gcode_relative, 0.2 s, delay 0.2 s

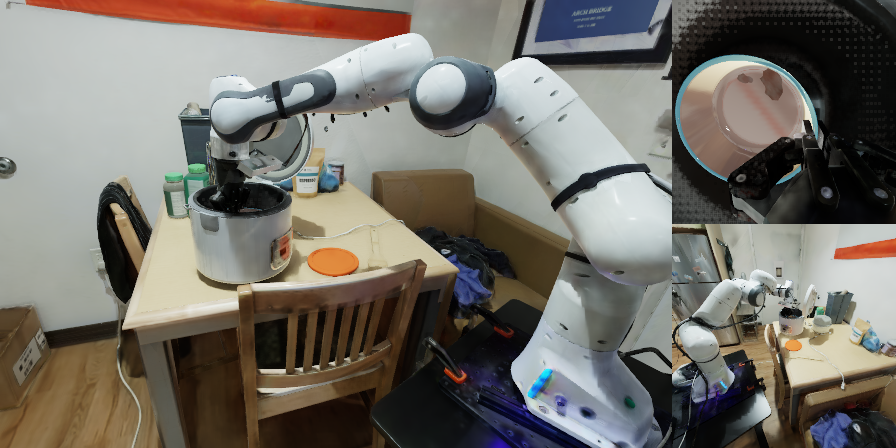R 697 315 155, -3 6 -100, -48 87 7, 6. Camera -56 621 521, 68 -60 -41, -64 -77 6

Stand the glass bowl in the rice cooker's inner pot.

G91 G1 X0.0 Y0.0 Z0.0 A0.0 B0.0 C0.0 S0.0
